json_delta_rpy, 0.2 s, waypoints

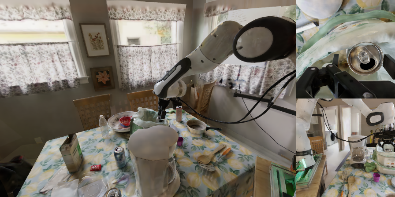R 681 -127 214, 23 7 -97, -68 72 -11, 74. Camera 228 477 663, 63 -69 -36, -75 -66 -7

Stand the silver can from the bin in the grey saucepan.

{"arm": {"position": {"x": 0.9, "y": 1.6, "z": -8.5}, "rotation": {"roll": 0.4, "pitch": 0.6, "yaw": 0.3}}}
